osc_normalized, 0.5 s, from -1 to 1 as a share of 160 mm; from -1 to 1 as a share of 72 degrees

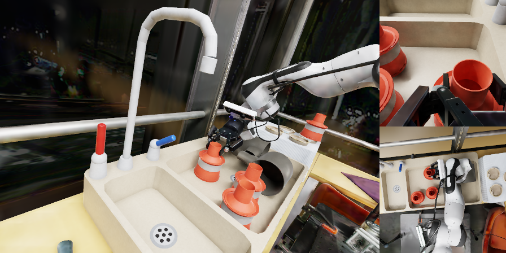R 663 32 135, -14 86 -48, 99 15 -1, 54. Camera 313 576 428, 64 -69 -34, -66 -72 23

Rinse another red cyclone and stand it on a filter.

[0.001, 0.004, -0.001, -0.002, 0.000, 0.001, 0.86]
